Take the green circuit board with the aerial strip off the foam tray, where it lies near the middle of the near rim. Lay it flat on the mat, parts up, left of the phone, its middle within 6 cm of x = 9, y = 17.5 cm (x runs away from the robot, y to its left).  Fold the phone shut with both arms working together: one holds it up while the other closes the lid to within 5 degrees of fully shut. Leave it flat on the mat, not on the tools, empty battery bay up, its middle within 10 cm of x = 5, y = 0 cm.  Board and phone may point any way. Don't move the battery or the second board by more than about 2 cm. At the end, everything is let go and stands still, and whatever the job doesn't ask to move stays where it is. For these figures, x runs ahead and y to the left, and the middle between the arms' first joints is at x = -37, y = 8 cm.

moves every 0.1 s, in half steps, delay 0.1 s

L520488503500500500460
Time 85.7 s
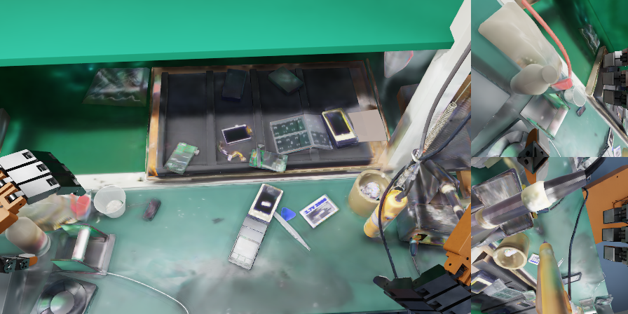C558 R609703319495583555600502506114e657666284 L396699330499600501498499600121e407695261

L538476506500500502460
R504500502 L565464513500500502496e531506480
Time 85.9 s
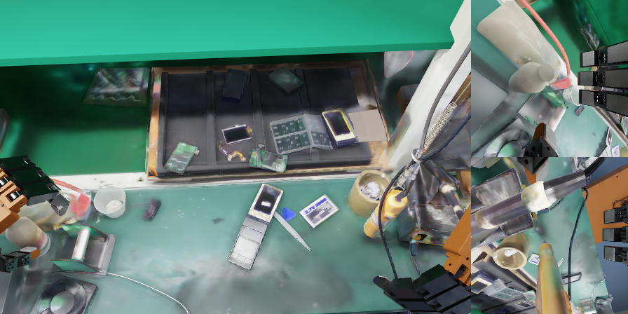C558 R609703319495583555600502506114e657666284 L399697330499600500498500600083e409696260

L585454518502502502486e541506474
L603458531502502506506
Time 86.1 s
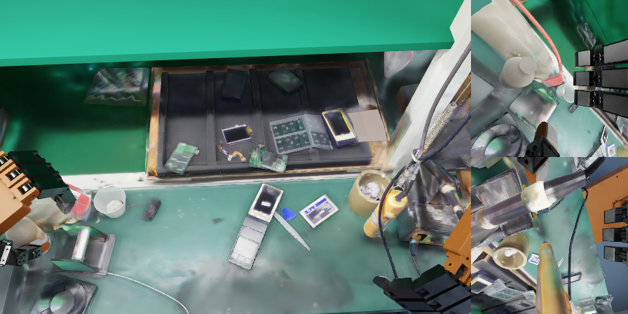C558 R609703319495583556600502506114e657666284 L408692332499600501498499600070e414696259

L614462546504502508500
L617474560504502510500
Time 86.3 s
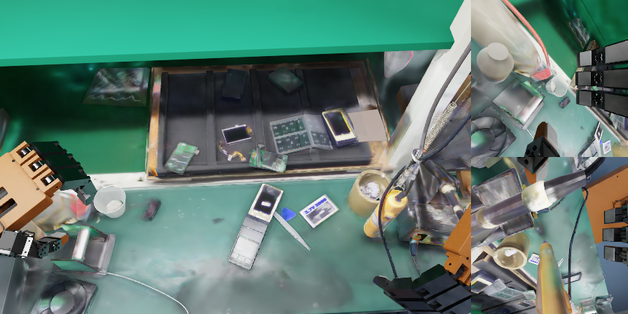C558 R609703319495583556600502506114e657666284 L420688337496600501499499600069e421694259

L617484568503502514500e555488491
L617490568503502514500e539492482
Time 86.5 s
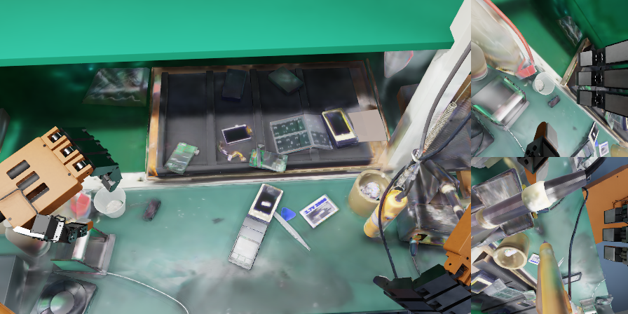C558 R609703319495583556600502506114e657666284 L432686345492600503500497600068e428692259

L617494564505502514500
L619502560503502514500
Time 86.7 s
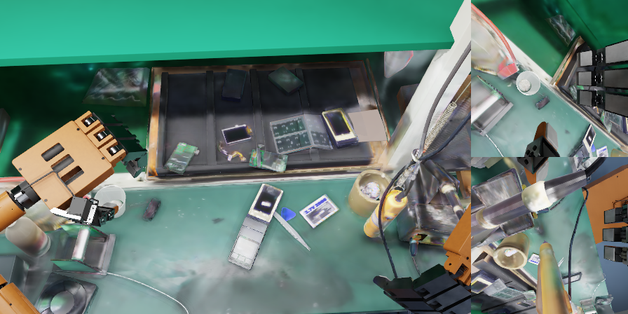C558 R609703319495583556600502506114e657666284 L447686353485599505501495600068e435690258

L621504558503502514500e532486494
L621506556503502512500e516492493
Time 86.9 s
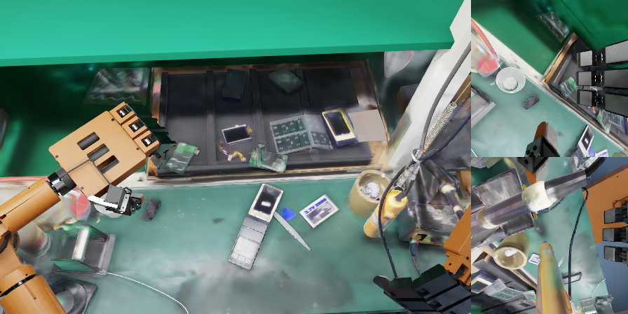C558 R609703319495583556600502506114e657666284 L457687357482598505501495600068e437689257

L622512552503502512500
L624512552503502512500
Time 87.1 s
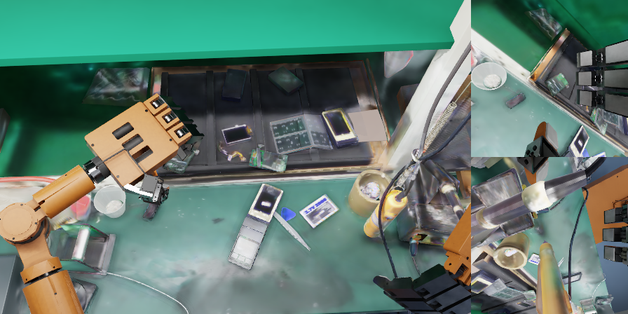C558 R609703319495583556600502506114e657666284 L469688363478597506502494600068e441687257

L624510550503502512500e519480515
L624510552505502512500e507482524
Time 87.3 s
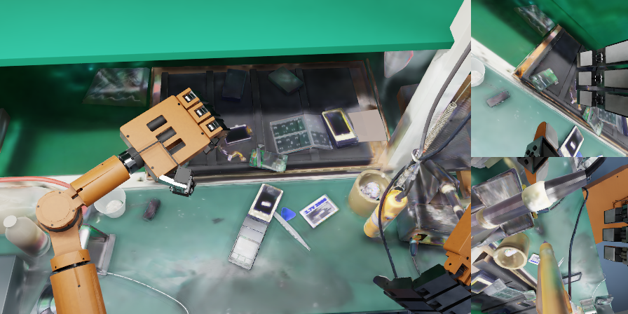C558 R609703319495583556600502506114e657666284 L483689368474596507503494600068e444684259

L622512552505502514500
L620518552503502512500
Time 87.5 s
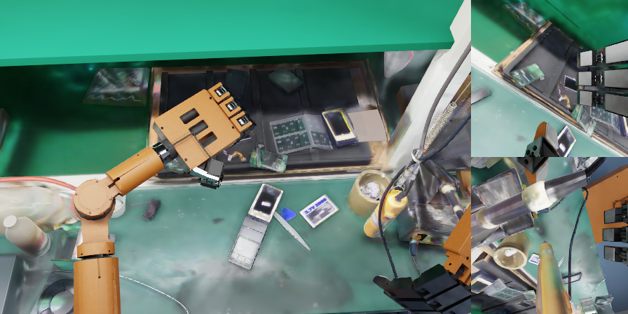C558 R609703319495583556600502506114e657666284 L499692375469595509504492600069e446681263

L620524552504502510500e493470554
L592542543504500508500e482478549
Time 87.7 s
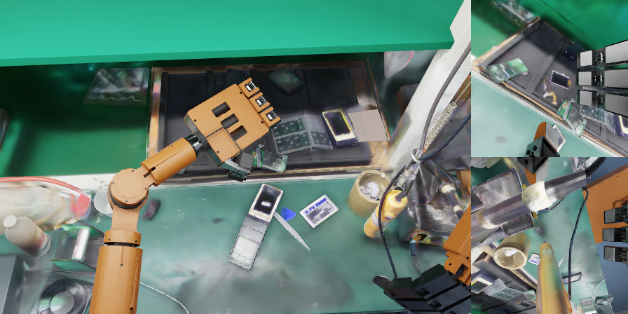C558 R609703319495583556600502506114e657666284 L508695379466594509505492600069e446678267

L566552535504500506500
L543546524
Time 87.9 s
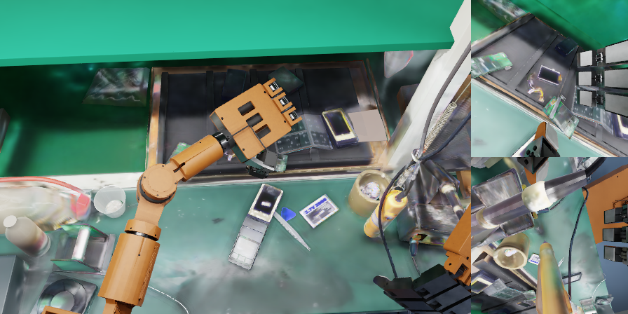C558 R609703319495583556600502506114e657666284 L516701383464593510505491599069e445676271

L527534513
L514514507e479500517
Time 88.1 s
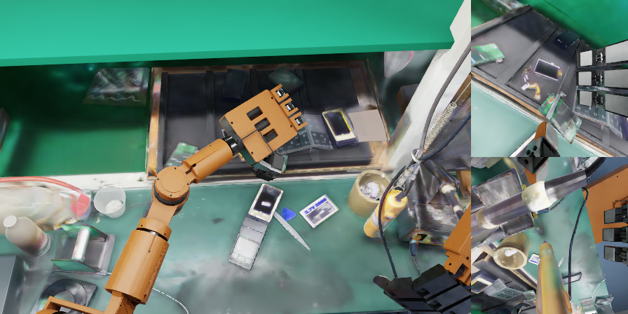C558 R609703319495583556600502506114e657666284 L519705384464593510505491600069e444675273

L506500500e477504513
hold
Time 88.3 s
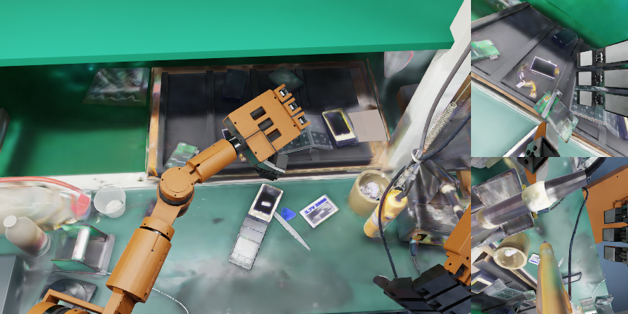C558 R609703319495583556600502506114e657666284 L520705384465593510505491599069e443675274

hold
hold
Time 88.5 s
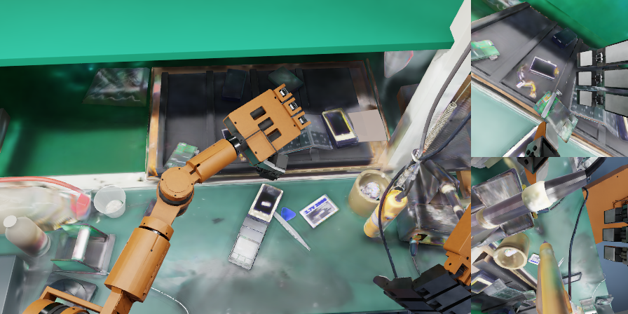C558 R609703319495583556600502506114e657666284 L519705384465593510505491600068e443675274

hold
L496514506
L491528512
L494536508
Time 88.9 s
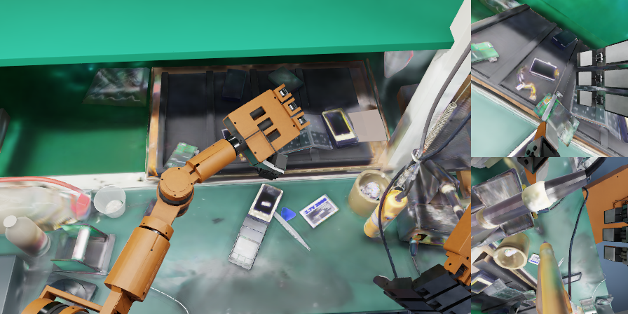C558 R609703319495583556600502506114e657666284 L519708386463592511506490599069e443675275

L498536504498498498500e475504511
L500530500e473504511
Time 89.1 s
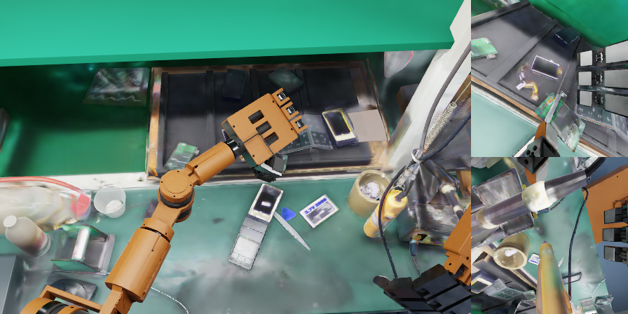C558 R609703319495583556600502506114e657666284 L518712386464593510504491599068e440675276

L498522502
L500514500
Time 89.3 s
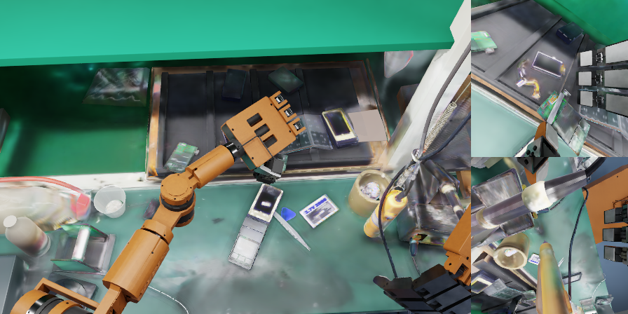C558 R609703319495583556600502506114e657666284 L518713387465593510504491599068e439675276

L500510498
L500506500e486502507
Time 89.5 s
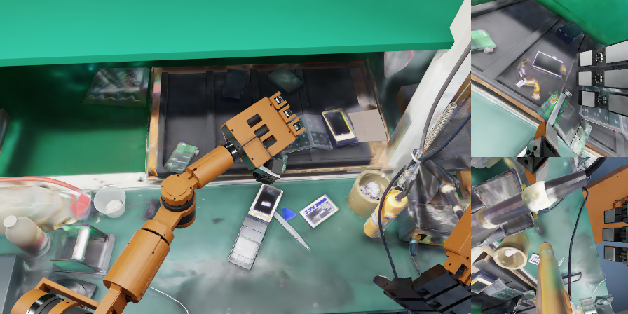C558 R609703319495583556600502506114e657666284 L518714387464593511504490599068e439675277

Le486502507
hold
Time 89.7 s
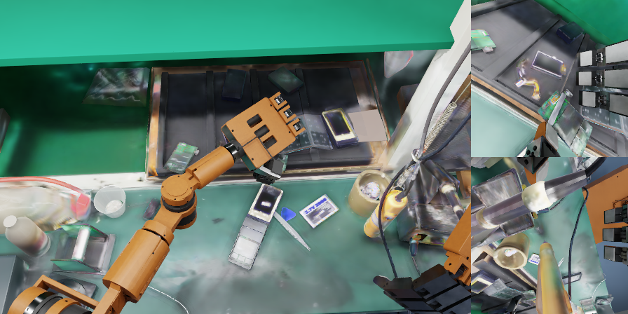C558 R609703319495583556600502506114e657666284 L518714387465593510504491599068e438675277

hold
hold
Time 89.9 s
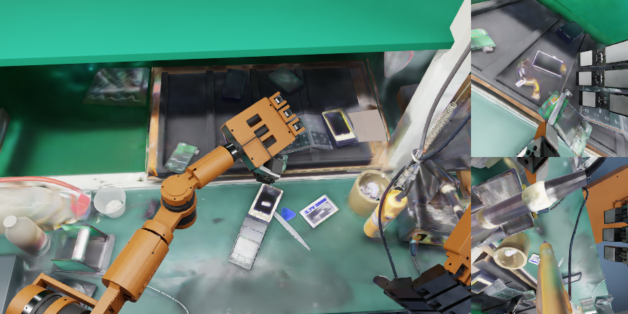C558 R609703319495583556600502506114e657666284 L518714387465593510504491599068e438675277

L500500498502500500474
L500500498500500500474
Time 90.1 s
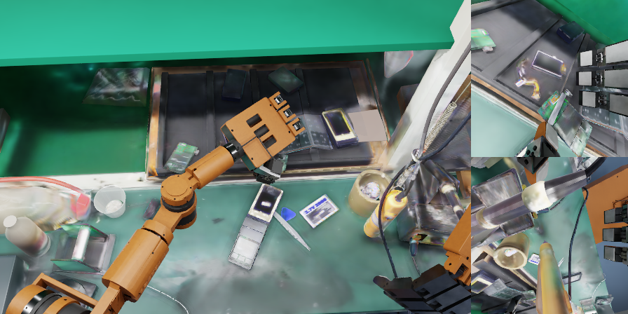C558 R609703319495583556600502506114e657666284 L518714387465593511504490599040e438675277

hold
hold
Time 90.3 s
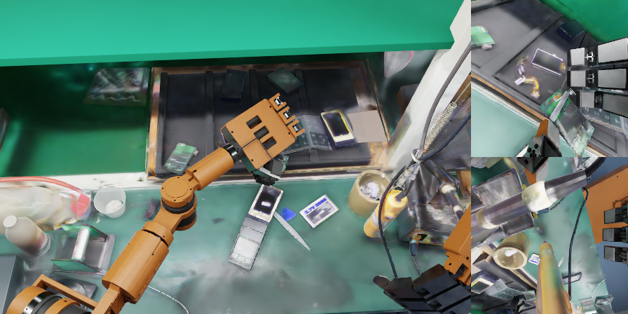C558 R609703319495583556600502506114e657666284 L518715386465593509504491600041e438675277

hold
hold
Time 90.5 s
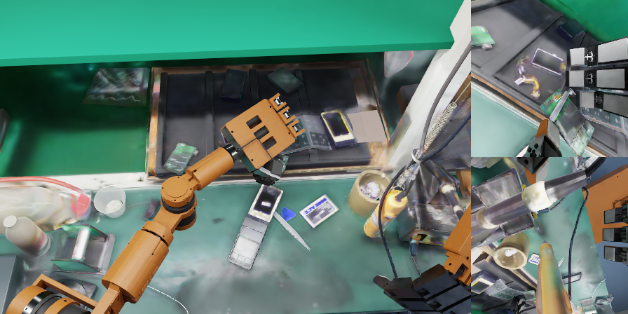C558 R609703319495583556600502506114e657666284 L518715386465593510504491600043e438675277

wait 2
L500494500
L500490498
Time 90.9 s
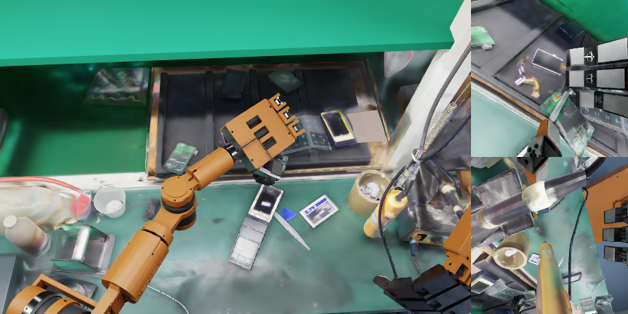C558 R609703319495583556600502506114e657666284 L518715386465593509504492600043e438675277

L498482496
L496476494
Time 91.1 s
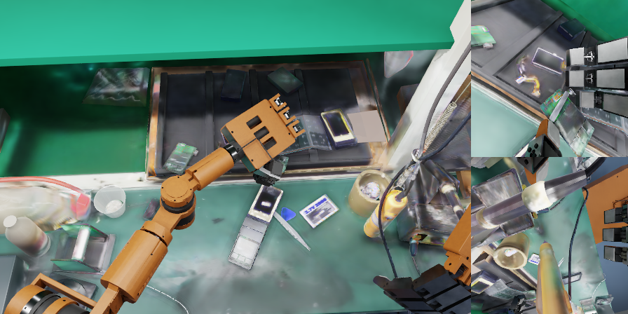C558 R609703319495583556600502506114e657666284 L518714385465593508504493600042e436676277

L494476496e457502518
L494482498e457500522
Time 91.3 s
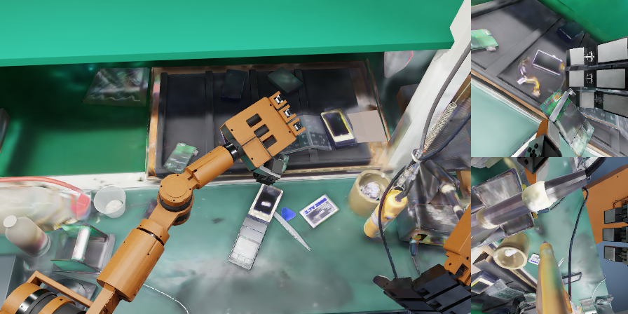C558 R609703319495583556600502506114e657666284 L518711384465593509504492600042e432676279

L494488502
L498496502
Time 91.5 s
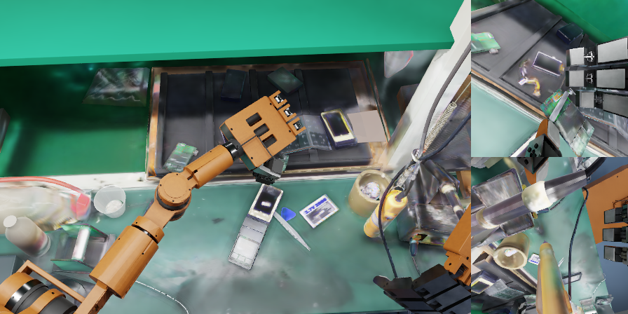C558 R609703319495583556600502506114e657666284 L517710385465593509504492600042e430676280

hold
hold
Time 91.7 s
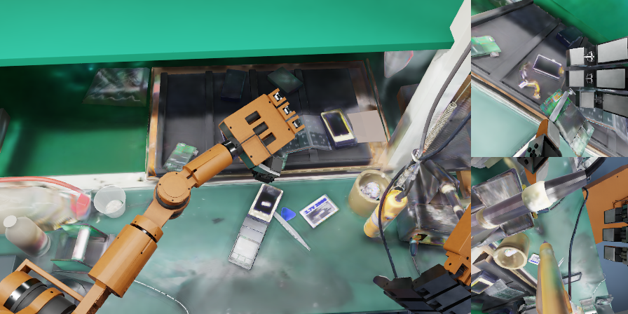C558 R609703319495583556600502506114e657666284 L517709385464593509504491600042e430676280

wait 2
L485500487
L469502472
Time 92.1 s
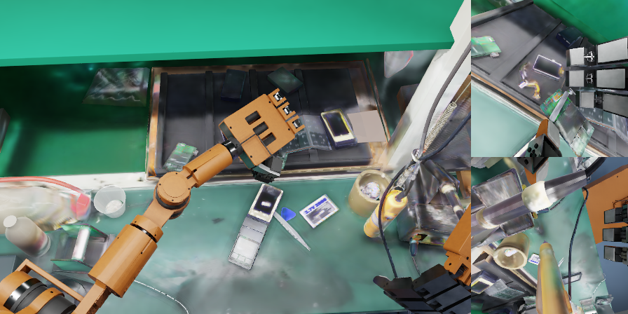C558 R609703319495583556600502506114e657666284 L515708383466593509504492600042e427678279

L446506457
L431508443
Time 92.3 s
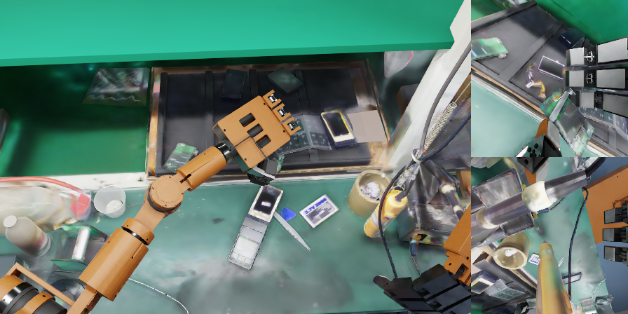C558 R609703319495583556600502506114e657666284 L510709378466594509504492600042e420682276

L415510430
L410512421
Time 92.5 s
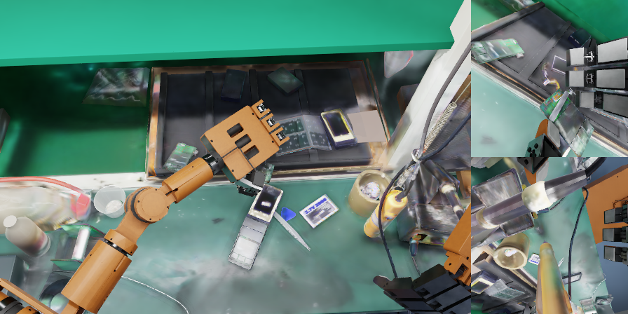C558 R609703319495583556600502506114e657666284 L504709372465593509504491600042e414687271

L406516421
L408518419
